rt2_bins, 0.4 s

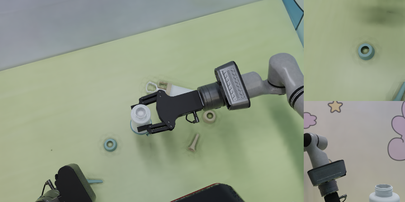R 313 -10 213, 10 99 0, 99 -10 0, 42. L 260 184 58, 29 -28 -91, -95 -14 -26, 25. Camera 125 43 1007, 26 -11 -96, -39 -92 0

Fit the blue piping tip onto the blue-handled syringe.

0 129 124 128 128 128 126 255 133 138 126 163 157 99 156
